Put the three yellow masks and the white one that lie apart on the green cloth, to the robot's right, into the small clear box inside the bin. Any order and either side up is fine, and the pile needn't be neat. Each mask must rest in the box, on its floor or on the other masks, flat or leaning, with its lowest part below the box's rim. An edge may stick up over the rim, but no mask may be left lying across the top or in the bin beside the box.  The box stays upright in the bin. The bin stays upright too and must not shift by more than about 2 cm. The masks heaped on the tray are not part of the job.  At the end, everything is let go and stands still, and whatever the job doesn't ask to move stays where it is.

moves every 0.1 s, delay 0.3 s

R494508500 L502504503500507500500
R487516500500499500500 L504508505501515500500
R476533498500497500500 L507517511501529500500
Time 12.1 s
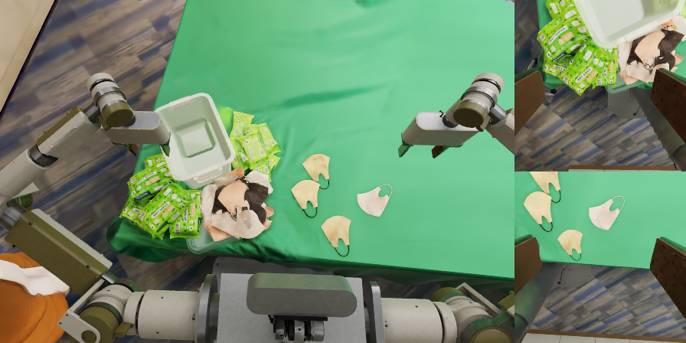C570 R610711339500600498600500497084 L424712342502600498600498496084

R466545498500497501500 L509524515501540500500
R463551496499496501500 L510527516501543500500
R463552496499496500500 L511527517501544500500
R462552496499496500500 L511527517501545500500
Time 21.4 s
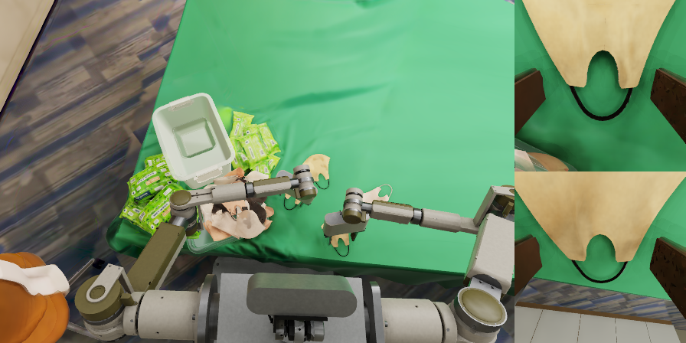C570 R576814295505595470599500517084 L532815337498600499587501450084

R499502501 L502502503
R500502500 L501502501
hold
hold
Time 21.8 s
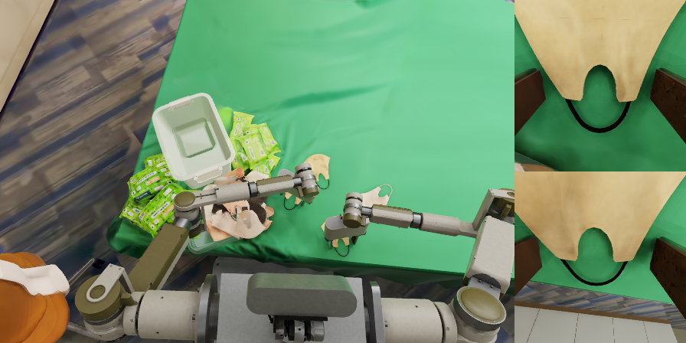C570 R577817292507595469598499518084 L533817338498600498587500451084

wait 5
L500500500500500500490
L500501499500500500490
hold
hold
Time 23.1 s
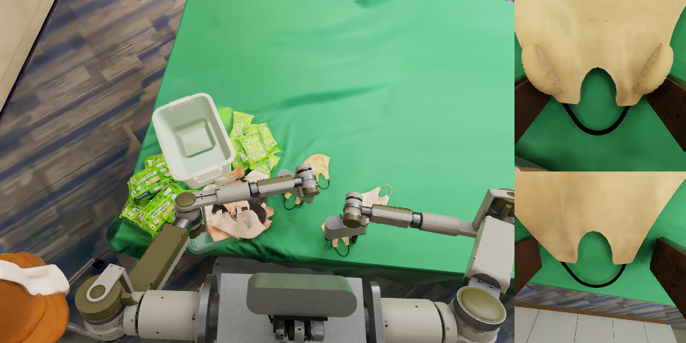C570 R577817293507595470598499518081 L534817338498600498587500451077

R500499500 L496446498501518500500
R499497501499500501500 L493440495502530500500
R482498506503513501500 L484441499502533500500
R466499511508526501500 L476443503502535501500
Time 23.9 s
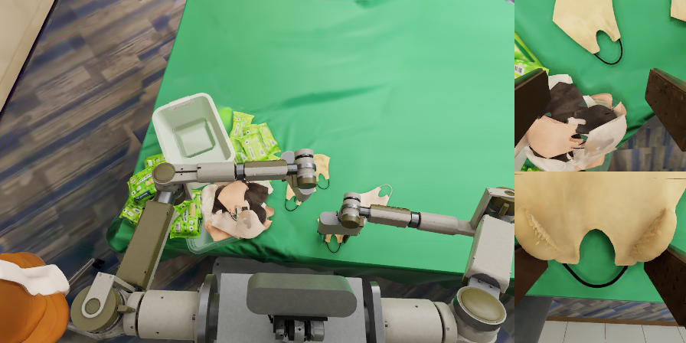C570 R568817297499597476600499491074 L526778335497600500541501409075

R457500510507529497500 L442475519501531501500
R457500511507529496500 L441475519501531502500
R469500507505520497500 L442477520501531502500
R478499503502512499500 L442479520501531502500
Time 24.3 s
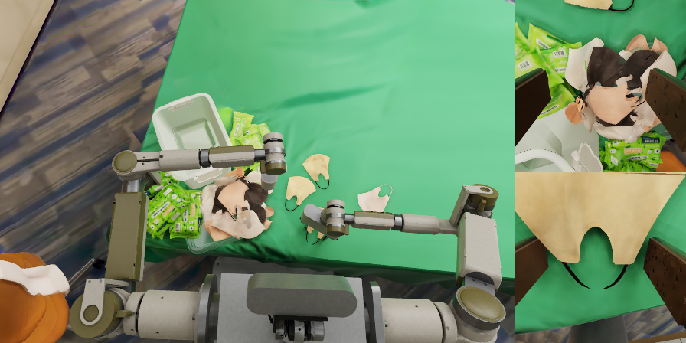C570 R551817303495600492584500445074 L503765343497600503489503401075

R489499501501506499510 L440483519501531502500
R497499500501501500510 L439486519500531502500
L439491519500531502500
L440494519501530502500
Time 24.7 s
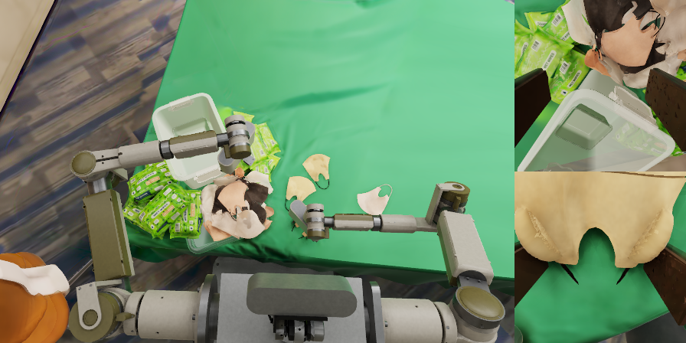C570 R539817307498600499565500424081 L475755353496600506437502423075

L455497514501521502500
L471499508500512502500
L486500504500506501500
L497501501
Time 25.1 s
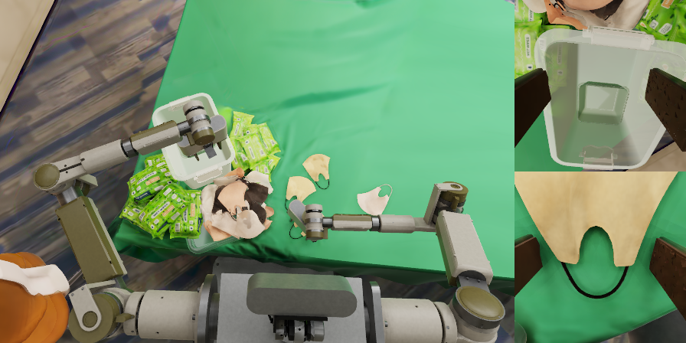C570 R539817307498600499565501424083 L454752360496600507411500454075

hold
hold
hold
R500489500 L508503495500496500500
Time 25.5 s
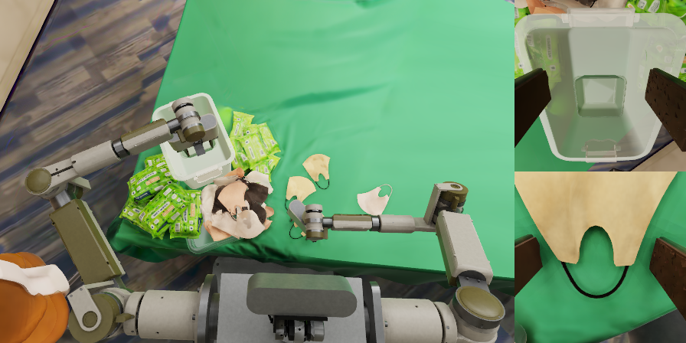C570 R539817307498600499564501424083 L449752362496600508408499462075

R500477500 L517507490500491499500
R511471507500513499500 L532514481499484498500
R523469513500527499500 L547520473499479498500
R535480518500539499500 L552522470500478498505
R543493522500548499500 L553523469500477498505
R546498522500550499500 L553523468499477499500
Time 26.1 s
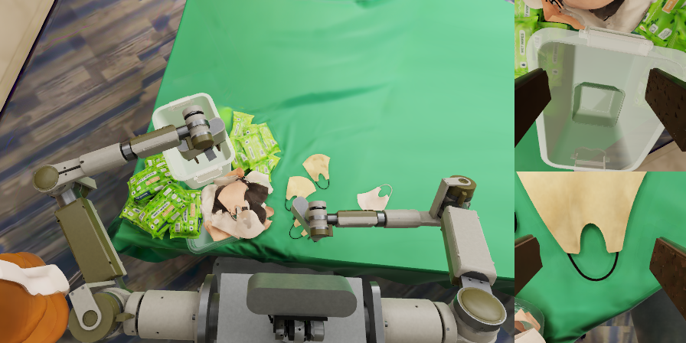C570 R544806308498600498547499412083 L461757355496600507421501439075

R547498521500551498500 L554523467499477499500
R547498522500551498500 L554522468499477498500
R546498521501550499500 L554522468499477498500
R547498521501550499500 L553523468499477499500
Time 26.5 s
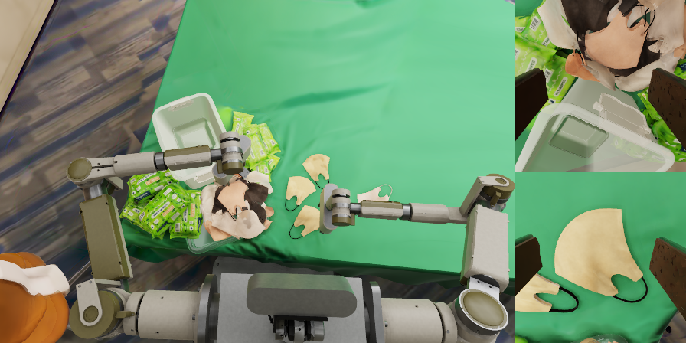C570 R562804316499600499471499404083 L483767341496600505449503414079

R547498521500551499500 L553523468499477499500
R546498521500551499500 L554523467499477499500
R546498521501550499500 L554522467499477499500
R546498521501550499500 L554521467499477499500
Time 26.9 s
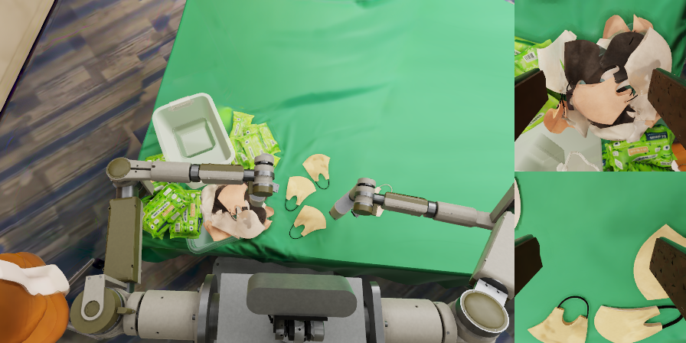C570 R579803323499600500417500445083 L503775329497600503481503402079

R547498520501550499500 L554522466499477499500
R546499521501551499500 L548529469499476499500
R545500521501551500500 L542536473499475499500
R538511520501534500500 L524544483498477499500
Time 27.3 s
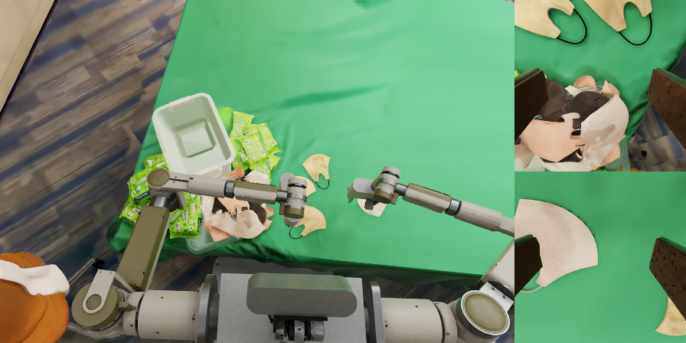C570 R599802331501600501402501521083 L525785315497600502519502402079

R532523519500517499500 L510549490498479499500
R522527513500508499500 L502543495499484500500
R513528509 L500534497499491501500
R505519504 L500522497499496500500
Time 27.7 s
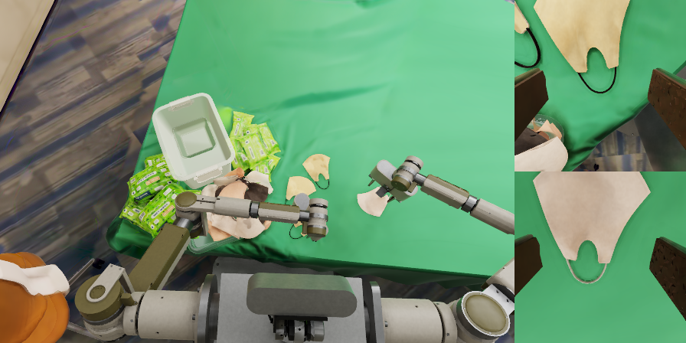C570 R617805340502600502432500573083 L540801306498600500552501415079

R501510500 L499511500
R500504500 L499504499
hold
hold
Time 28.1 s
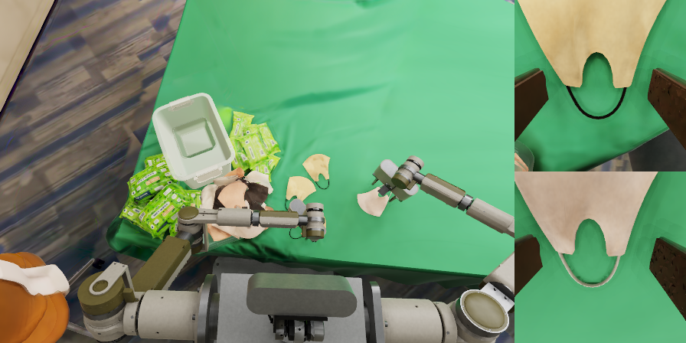C570 R622814343503600502436500577083 L539814306498600499563500422079

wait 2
R502504498500500501500 L499505501500499501500
R505509495 L498509502500498501500
R502508494 L501507502
R497504495 L504504504
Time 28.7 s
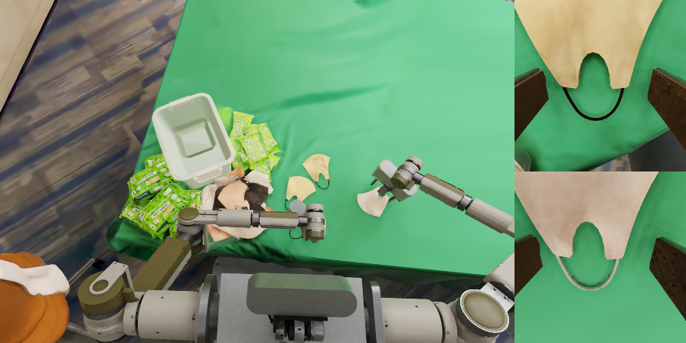C570 R621815343502600502435499576083 L539816306497600499564501423079

R497502498 L503503503
R499502500 L501502500
hold
hold
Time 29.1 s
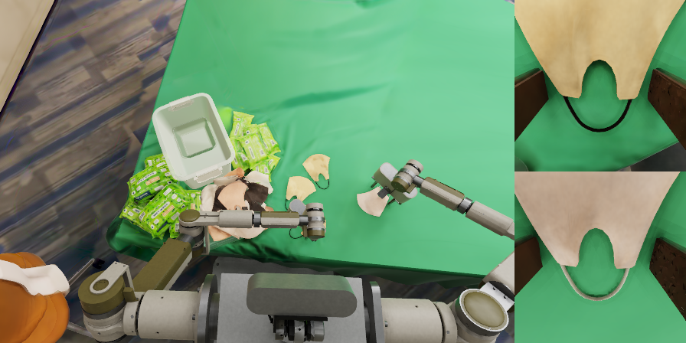C570 R622818342502600502436500576083 L539818307497600499565501424079

hold
hold
hold
hold
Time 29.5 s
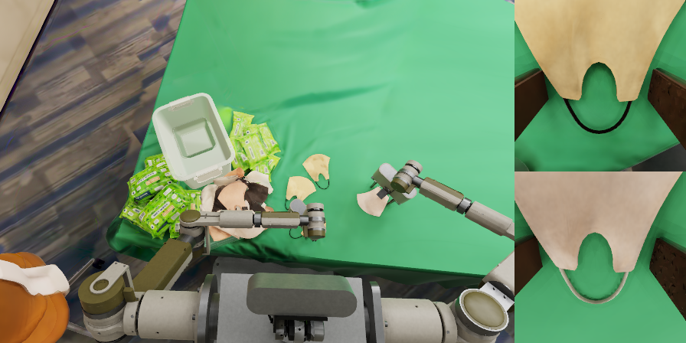C570 R622818341502600502435500576083 L539818307497600499564501423079

hold
hold
hold
L500500500
L500499500
R500500499500501500490 L500499500500499500491
R500500500500501500490 L500499500500499500491
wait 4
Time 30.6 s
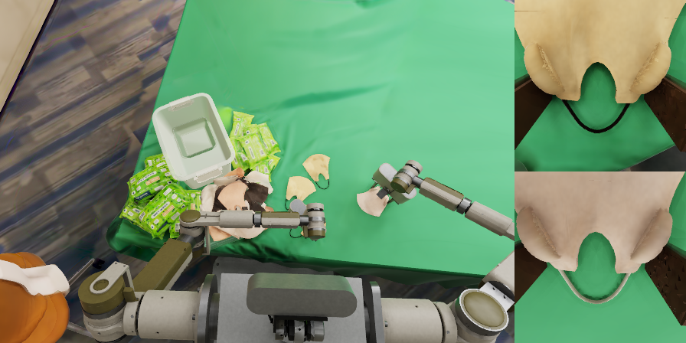C570 R622818341502600502436500577076 L540818307497600499565501424074

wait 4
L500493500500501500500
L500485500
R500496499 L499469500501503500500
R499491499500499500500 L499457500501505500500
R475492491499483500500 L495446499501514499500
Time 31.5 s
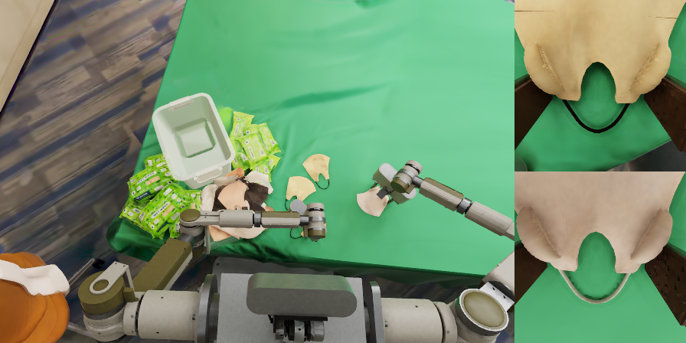C570 R622818341502600502436500577076 L540816307497600498564500423073

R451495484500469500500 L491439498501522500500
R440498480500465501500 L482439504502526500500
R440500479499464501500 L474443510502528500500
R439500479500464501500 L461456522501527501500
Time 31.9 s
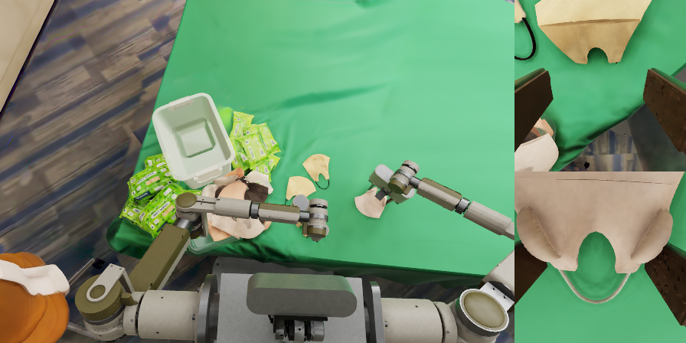C570 R615815339502600502424500565076 L539796305498600499551500414072

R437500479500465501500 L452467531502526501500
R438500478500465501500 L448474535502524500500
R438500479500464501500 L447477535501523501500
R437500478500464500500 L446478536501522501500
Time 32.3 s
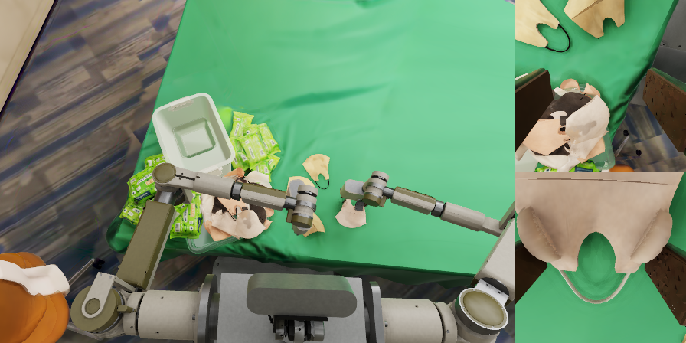C570 R589815331500600502401500515076 L526774310497600501510501400072

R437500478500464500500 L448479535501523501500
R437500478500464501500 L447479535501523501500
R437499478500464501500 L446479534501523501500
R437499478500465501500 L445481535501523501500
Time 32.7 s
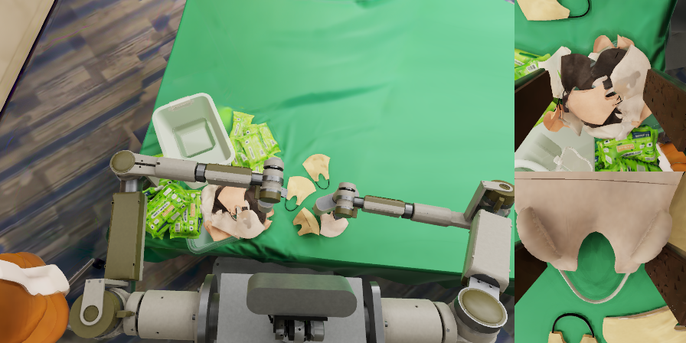C570 R560815322499600502411500454076 L501764327497600503467502406072

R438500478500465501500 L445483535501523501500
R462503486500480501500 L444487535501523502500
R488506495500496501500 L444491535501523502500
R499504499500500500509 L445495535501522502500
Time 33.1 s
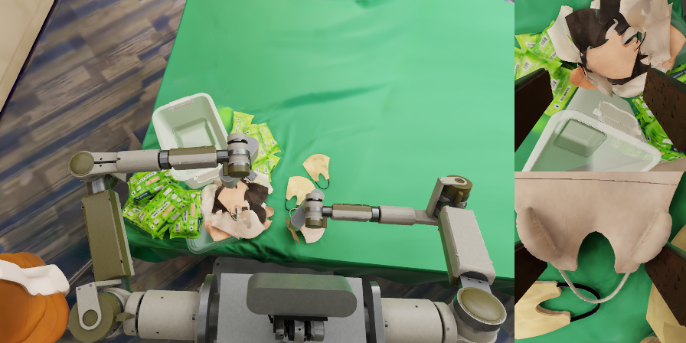C570 R537815315498600502443500418076 L481757341497600505438502422072

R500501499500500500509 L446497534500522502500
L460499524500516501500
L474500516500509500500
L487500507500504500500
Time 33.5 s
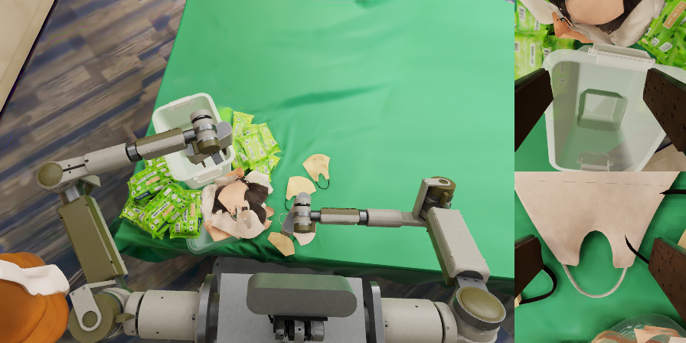C570 R530816313497600501452500412084 L456753358497600507411500455072

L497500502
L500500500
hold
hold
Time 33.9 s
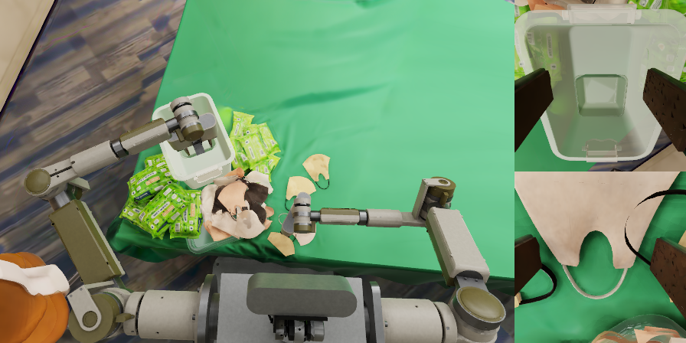C570 R530816313497600501452500412084 L449752363497600508408500462072

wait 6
R500489500 L508504493
R500478500 L516508486500498500500
R506470512500487500500 L530516473499496500500
R513466523501474499500 L542522462499495499500
R520477535502463499500 L546524458499495499500
R525489543501453500500 L546524458498495500500
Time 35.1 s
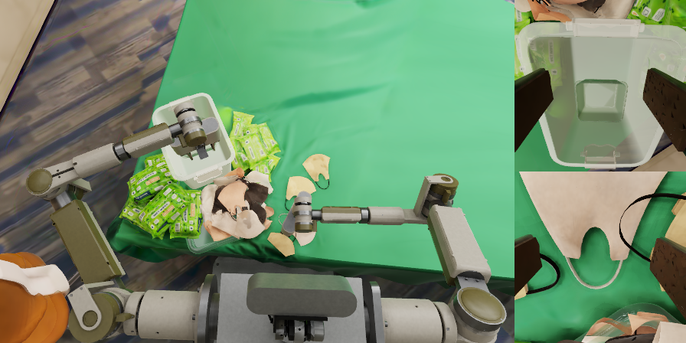C570 R531809313497600500460499408084 L455756357497600508410500457072

R528493544501452499500 L546523458498495499500
R529493545501452499500 L548523456499495499500
R528493543500452499500 L547523457499495500500
R527493542500452499500 L548523456499496499500
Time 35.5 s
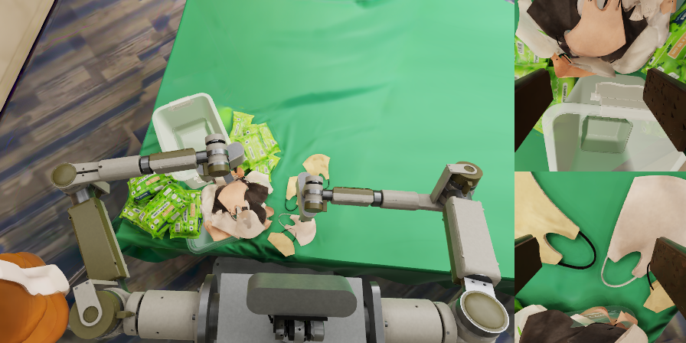C570 R542802329498600500528501404084 L474766338497600506415501448072

R527493543501452500500 L549523455499496499500
R528493544501452500500 L549522455498495499500
R528493542500453499500 L549522455498495499500
R527494541500454499500 L548521455498495499500
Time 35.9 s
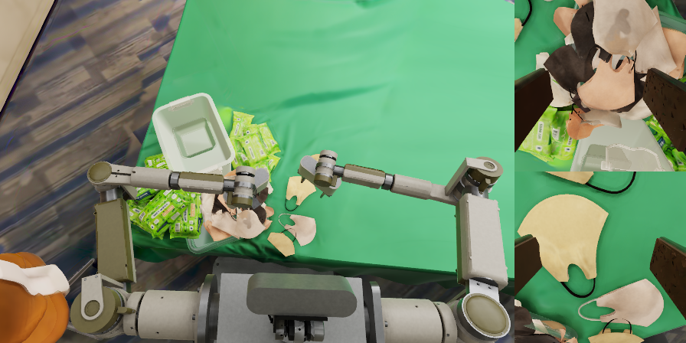C570 R554800347499600500588500452084 L494776319498600505419501441072

R518495530500467500500 L545527458498495499500
R512497520500480500500 L542533461498494499500
R506498510500490500500 L526543474498494499500
R502499503 L511550487498495499500
